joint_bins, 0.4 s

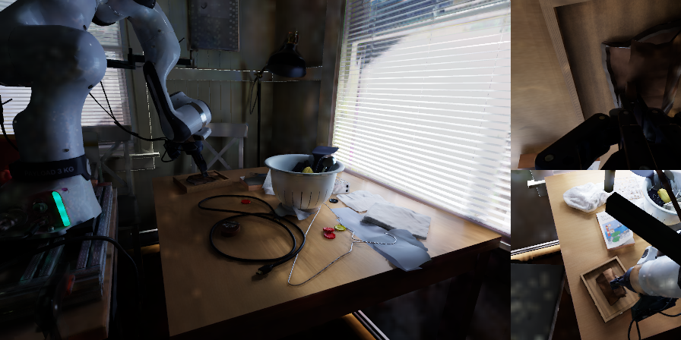R joints 63 42 -27 -124 -70 189 116, 416 396 51, 34 15 -93, -4 99 14, 9. Camera 148 -682 387, 41 87 -28, 91 -42 1

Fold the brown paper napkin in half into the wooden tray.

129 131 126 128 129 129 127 0
